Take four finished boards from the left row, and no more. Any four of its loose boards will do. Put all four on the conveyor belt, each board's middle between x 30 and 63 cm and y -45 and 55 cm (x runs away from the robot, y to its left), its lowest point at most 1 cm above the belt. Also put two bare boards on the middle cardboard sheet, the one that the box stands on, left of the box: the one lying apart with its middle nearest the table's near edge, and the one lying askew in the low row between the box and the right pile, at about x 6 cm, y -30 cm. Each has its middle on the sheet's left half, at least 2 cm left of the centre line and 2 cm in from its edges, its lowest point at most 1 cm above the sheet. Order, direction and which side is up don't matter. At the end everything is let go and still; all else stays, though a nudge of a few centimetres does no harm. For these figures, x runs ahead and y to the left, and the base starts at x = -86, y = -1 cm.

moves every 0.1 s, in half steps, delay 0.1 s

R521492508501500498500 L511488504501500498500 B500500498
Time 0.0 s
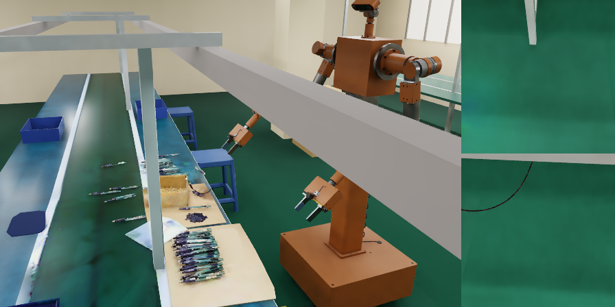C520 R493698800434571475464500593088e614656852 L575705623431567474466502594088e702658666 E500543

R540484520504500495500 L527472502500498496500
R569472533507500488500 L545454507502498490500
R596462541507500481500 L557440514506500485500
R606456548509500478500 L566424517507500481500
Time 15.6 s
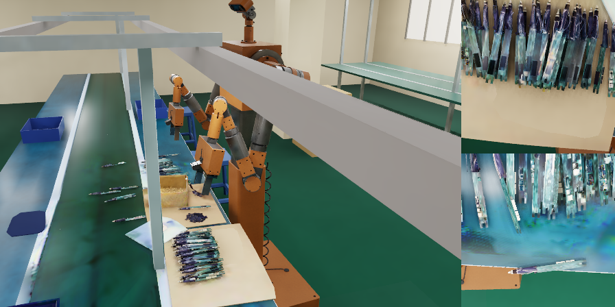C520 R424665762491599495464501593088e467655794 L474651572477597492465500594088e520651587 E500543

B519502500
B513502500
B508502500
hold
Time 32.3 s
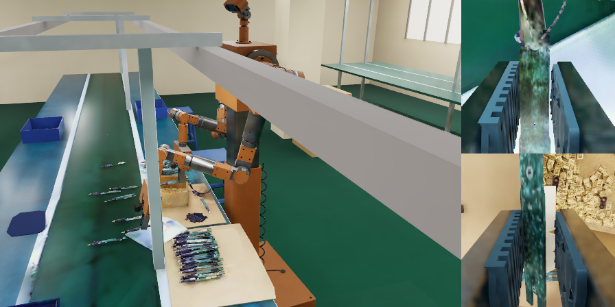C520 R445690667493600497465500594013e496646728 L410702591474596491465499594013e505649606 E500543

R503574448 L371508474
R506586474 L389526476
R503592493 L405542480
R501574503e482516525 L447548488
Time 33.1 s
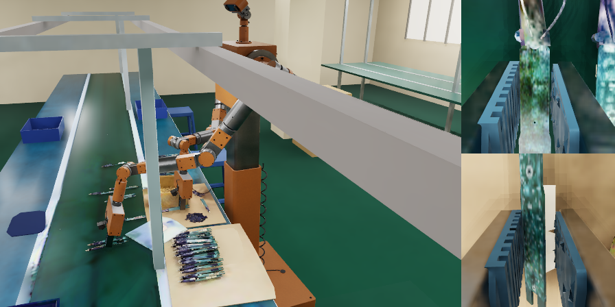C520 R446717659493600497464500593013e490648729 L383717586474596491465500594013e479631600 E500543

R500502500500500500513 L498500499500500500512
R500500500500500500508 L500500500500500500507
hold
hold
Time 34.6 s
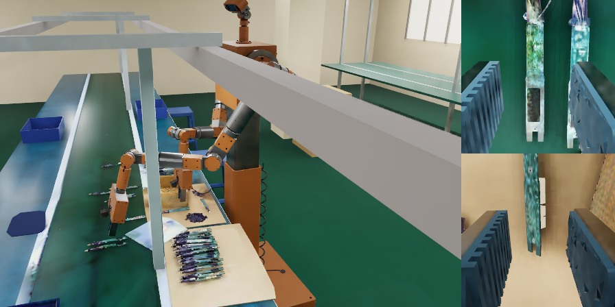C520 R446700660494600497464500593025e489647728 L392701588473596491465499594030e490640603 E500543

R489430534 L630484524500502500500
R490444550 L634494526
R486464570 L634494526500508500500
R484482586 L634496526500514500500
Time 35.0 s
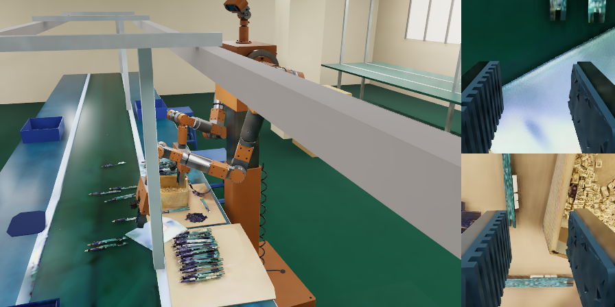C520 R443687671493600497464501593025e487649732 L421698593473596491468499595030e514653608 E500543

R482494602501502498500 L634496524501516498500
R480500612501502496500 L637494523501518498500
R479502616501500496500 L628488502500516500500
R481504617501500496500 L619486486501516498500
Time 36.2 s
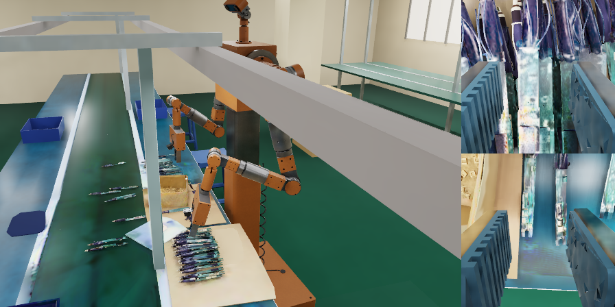C520 R433687735499600499465500594025e483659773 L466703579472596498490499600030e558658595 E500543

R497500518 L502518501
R499500504 L502504501
hold
hold
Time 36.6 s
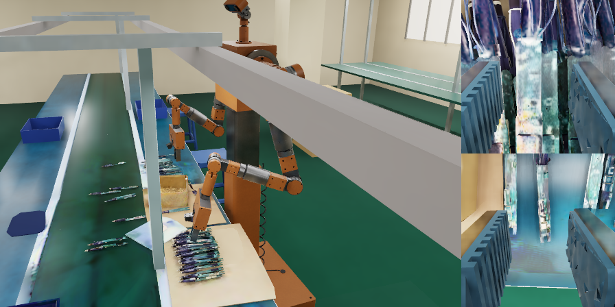C520 R432687737500600499466501594025e483659776 L466705579472596498490499600030e560657595 E500543

L501506496500502500500
L503512493
L502514494
L501514498498502499500
L501510498
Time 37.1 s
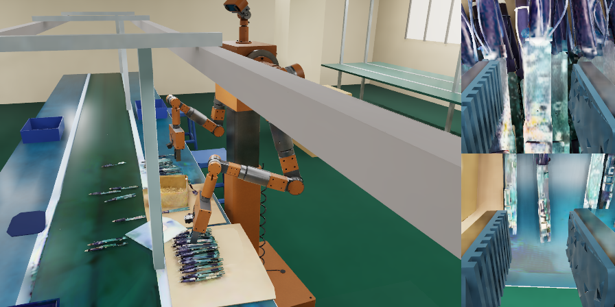C520 R432687737500600499466501594025e483659776 L466707578472596498491500600030e561657594 E500543

L503504499
L500502500500500500469
L500502500500500500469
L500500500500500500479
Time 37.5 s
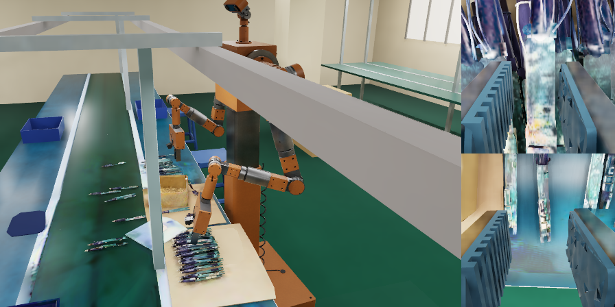C520 R432687737500600499466501594025e483659776 L466708578472596498492500600013e561657594 E500543

L500500500500500500487
L500500500500500500487
L500500500500500500487
L500476500
L500454500
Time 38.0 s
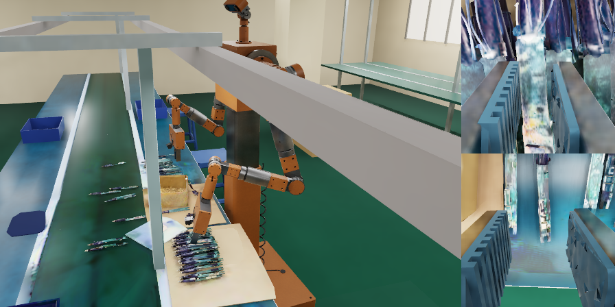C520 R432687737500600499466501594025e483659776 L468707578474596498492500600013e560657594 E500543

L497452501
L497454501
L498474499
L496494499
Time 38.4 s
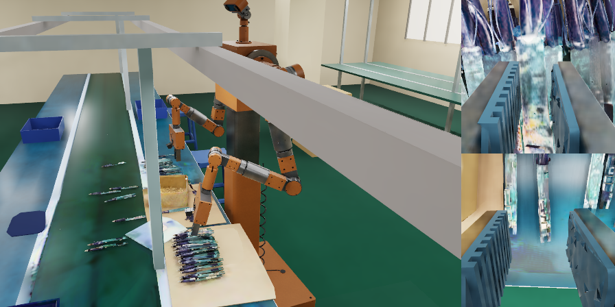C520 R432687737500600499466501594025e483659776 L467698577472596497492500600013e558657593 E500543

hold
hold
L494500521
L489500541502496501490
L472502562502492501490
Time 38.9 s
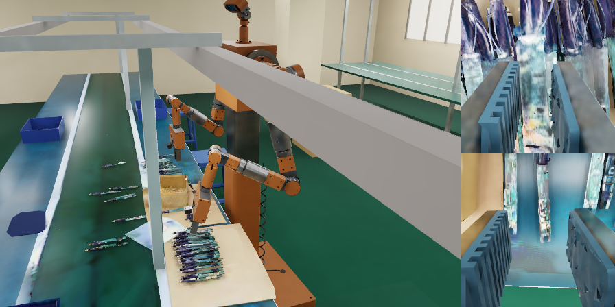C520 R432687737500600499466501594025e483659776 L465698581472596497491500600013e555658596 E500543

L460502577500490500490
L440502567502488501490
L424504546502488501490
L407506520502486501490
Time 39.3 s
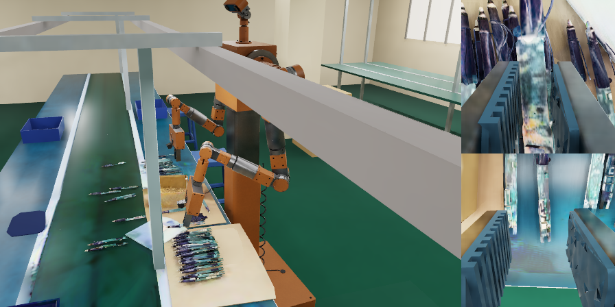C520 R432687737500600499466501594025e483659776 L454699594473596495482500598009e544659606 E500543

L393506499502484501491
L382504478499482502500
L375504469499482502500
L500500500500500500500
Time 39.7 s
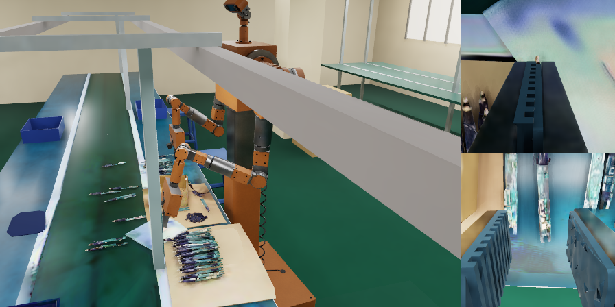C520 R432687737500600499466501594025e483659776 L430701591474596492469500595000e527657608 E500543

L500500500500500500500
L472512494
L483496494
hold
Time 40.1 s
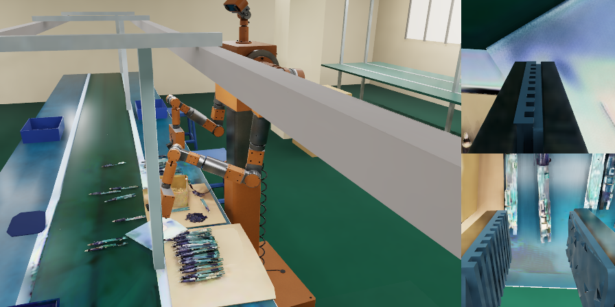C520 R432687737500600499465501594025e482659776 L429701591473596492468499595000e522656608 E500543

hold
hold
L518500505500500500540
L537498510500500500540
L567498515500502500535
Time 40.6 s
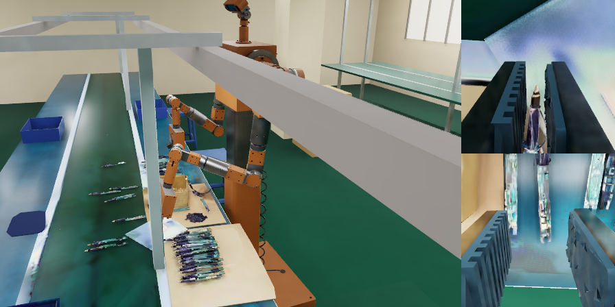C520 R432687737500600499465501594025e482659776 L433701592473596492468499595021e527657609 E500543

L586494521500504500523
L586496520500504500511
L578496519
L557498513
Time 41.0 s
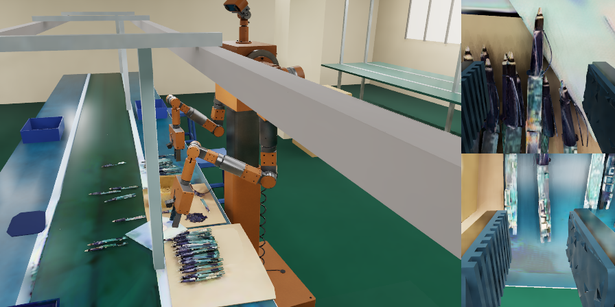C520 R432687737500600499466501594025e483659776 L450699596473596493470499596043e540659612 E500543

L537500510
L519500505
L504500500
hold
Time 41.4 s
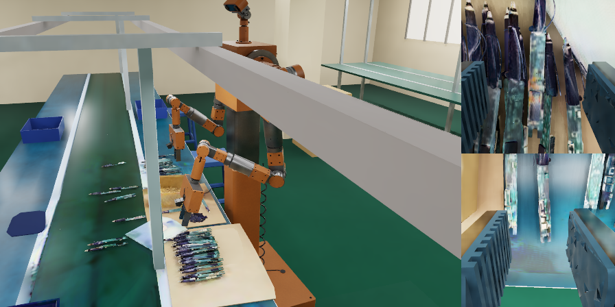C520 R432687737500600499466501594025e483659776 L455699598473596493471499596043e546659614 E500543

hold
hold
L514506497491504496482
L528512494481508495482
L532520495475510493491
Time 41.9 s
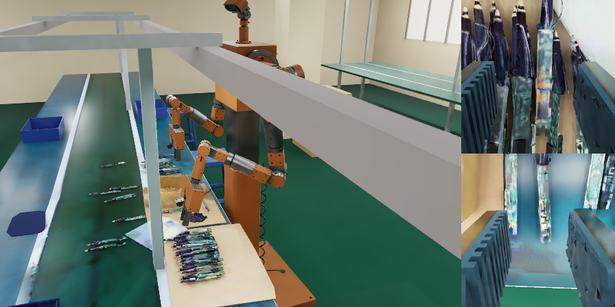C520 R432687737500600499466501594025e483659776 L458700596474596486473507596028e549659614 E500543

L533526493471510491500
L522528498479510492500
L515530499485508494500
L507526498491502496500
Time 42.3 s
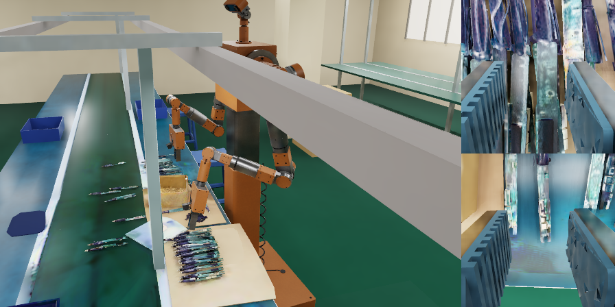C520 R432687737500600499466501594025e483659776 L462705595477593471481525595027e554659613 E500543

L504522501
L502510501
hold
hold
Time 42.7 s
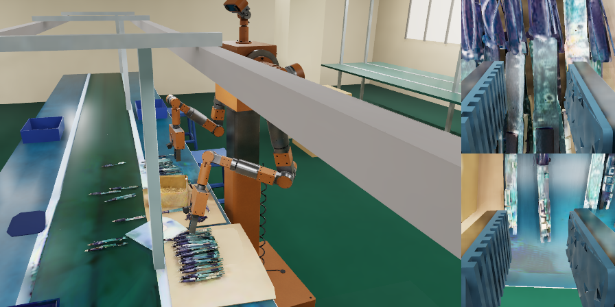C520 R432687737500600499466501594025e483659776 L463708596479593470481526595027e555659613 E500543

hold
L498508499501496503500
L498516499501494503500
L500520500
L500518500
L500512500
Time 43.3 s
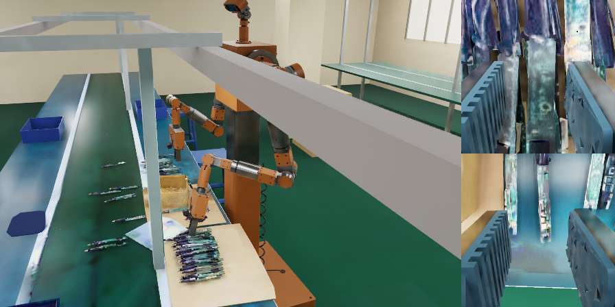C520 R432687737500600499466501594025e483659776 L463712595478593470478525594027e555659613 E500543

L500506500
L501502498500498500473
L500502500500498500473
L500500500500500500484
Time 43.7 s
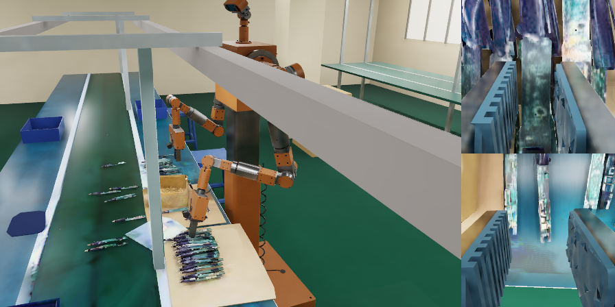C520 R432687737500600499466501594025e483659776 L463713595478593470478525594014e555659613 E500543

L500500500500500500487
L500500500500500500487
L500500500500500500487
L500478500
L500454500
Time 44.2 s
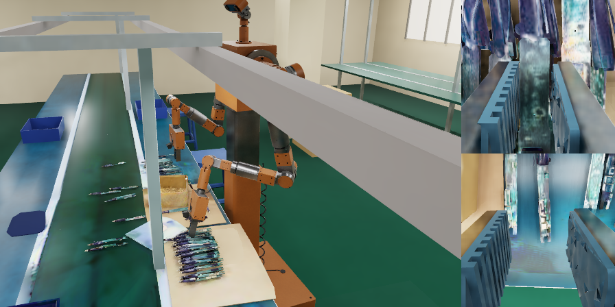C520 R432687737500600499466501594025e483659776 L463712595479593470478525594014e555659613 E500543

L497450501
L497454501
L497476501
L497496501
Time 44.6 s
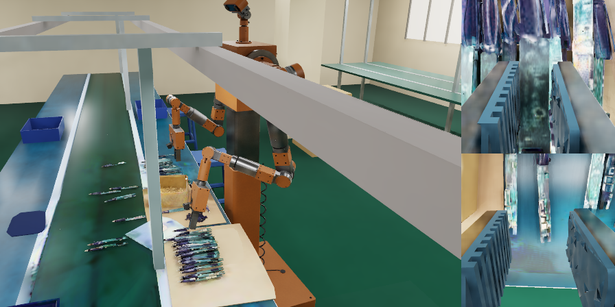C520 R432687737500600499466501594025e483659776 L463703595479593470477525594013e553659614 E500543

hold
hold
L490490509502500501490
L479478520504498501490
L447482510507496503490
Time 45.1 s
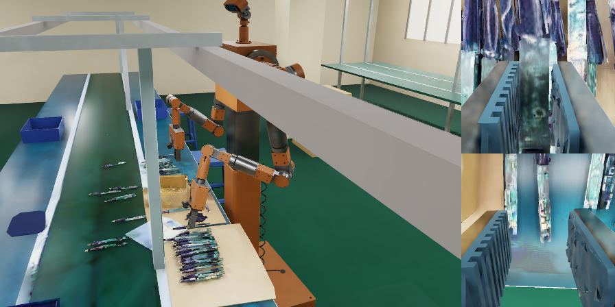C520 R432687737500600499466501594025e483659776 L462701597479593471477524594013e548659615 E500543

L416490495511494504490
L392494480515492506490
L377500470519490507490
L373502462519490507490
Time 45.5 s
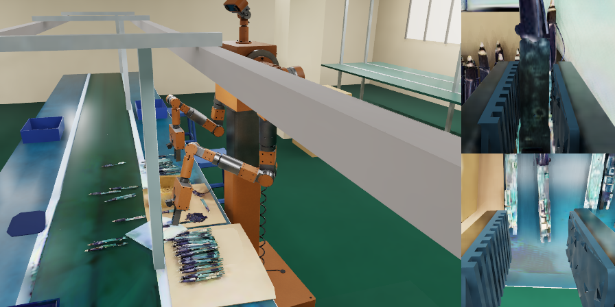C520 R432687737500600499465501594025e482659776 L440700594477595481471512595013e530657613 E500543

L376502461519490507490
L376502461513492505490
L376502461509494504490
L378508461
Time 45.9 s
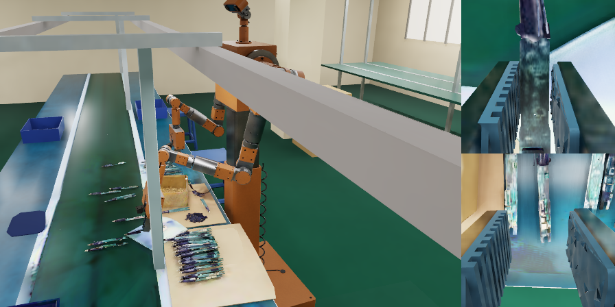C520 R432687737500600499465501594025e482659776 L414702586474596491466500594013e508650606 E500543

L383512463
L408530473
L431540478
L464548488
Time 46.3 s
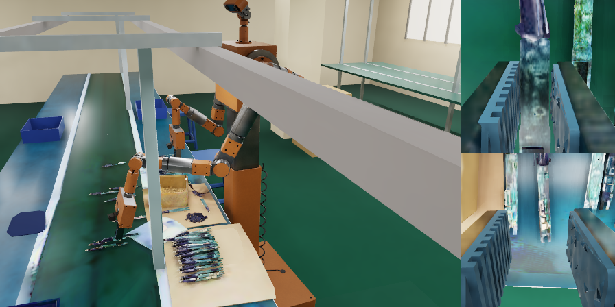C520 R432687737500600499465501594025e482659776 L393709580474596491465499594013e491641600 E500543

L488548493
L497536497
L500524500
L500510500500500500514
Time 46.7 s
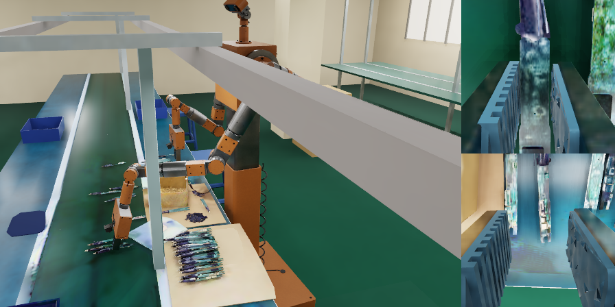C520 R432687737500600499465501594025e482659776 L391717580474596491465499594013e488639599 E500543

L500502500500500500512
L500500500500500500507
hold
hold
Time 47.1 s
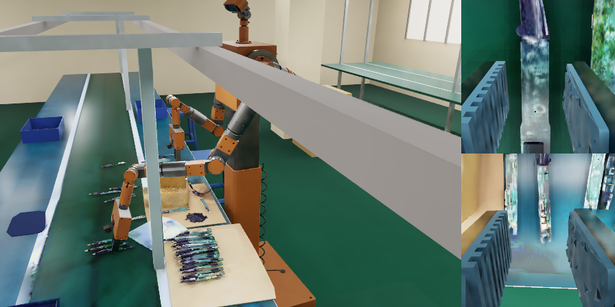C520 R432687737500600499465501594025e482659776 L391717580474596491465499594025e488639599 E500543

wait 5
L500482500
L500462500
L511448504
L525440508
L548450514
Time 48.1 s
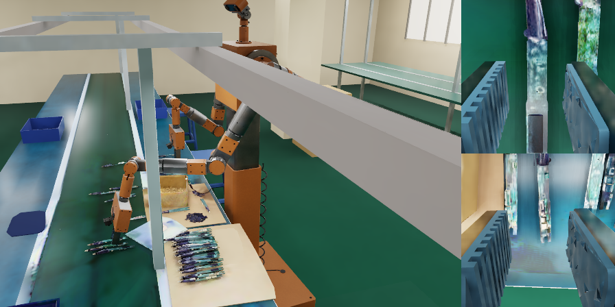C520 R432687737500600499465501594025e482659776 L394707580474596491465499594025e492641600 E500543

L569460520
L594474528502502501500
L611480530504504501500
L620488533508506501500
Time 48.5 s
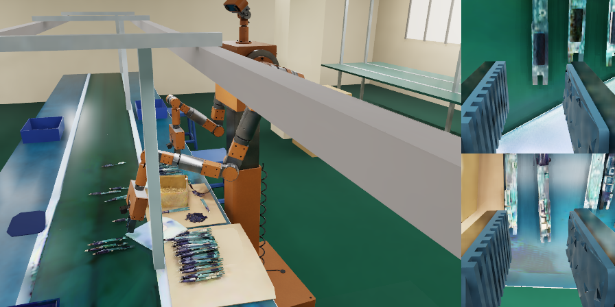C520 R432687737500600499465501594025e482659776 L412699586473596493466497594025e506649605 E500543

L622492534510508502500
L611502530507508503500
L602508529507506503500
L581524523506506500500
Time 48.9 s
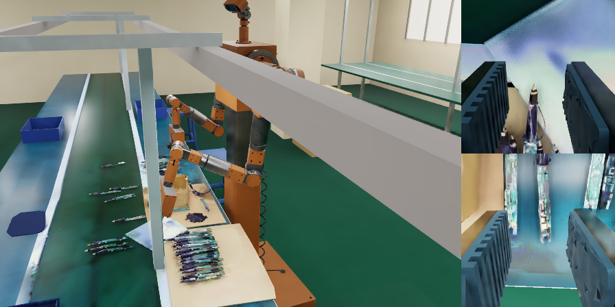C520 R432687737500600499465501594025e483659776 L436698592470596500472491595025e526657609 E500543

L561538515
L536550507
L516560504
L506546500
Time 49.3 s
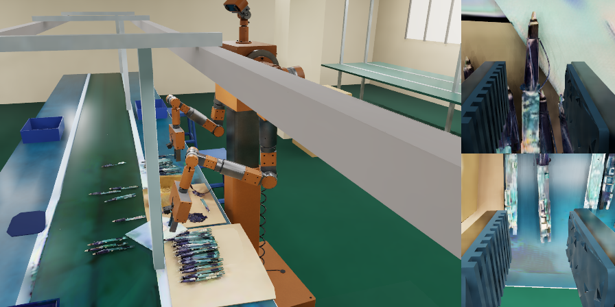C520 R432687737500600499465501594025e482659776 L444708595470595502473490596025e538658611 E500543

L502528501
L502514501
hold
hold
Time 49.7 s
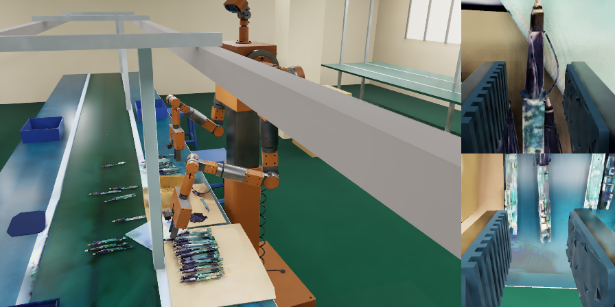C520 R432687737500600499465501594025e482659776 L444711595471596502473490596025e540659611 E500543

hold
L498510499
L498520499496500499500
L500522500
L499522502
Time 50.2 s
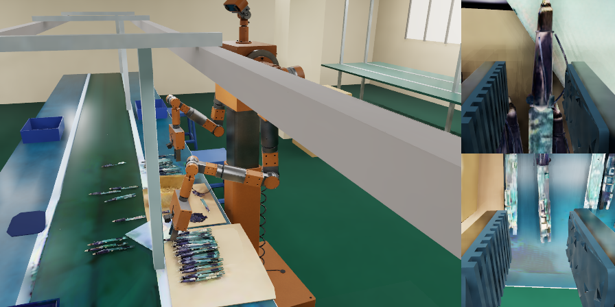C520 R432687737500600499465501594025e482659776 L444714594471596500473492596025e540659611 E500543

L500518500
L500500500500500500500
L500500500
L499514497
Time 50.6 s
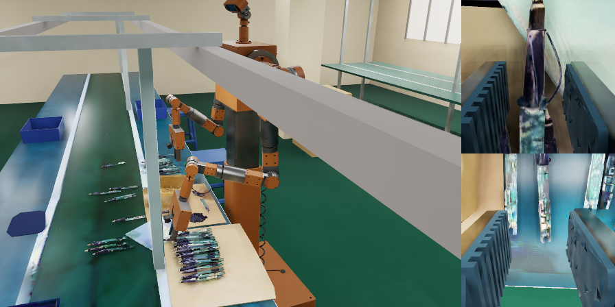C520 R432687737500600499465501594025e483659776 L442714595469595501473491596025e540659611 E500543

L503506499
hold
hold
L498502499498500499492
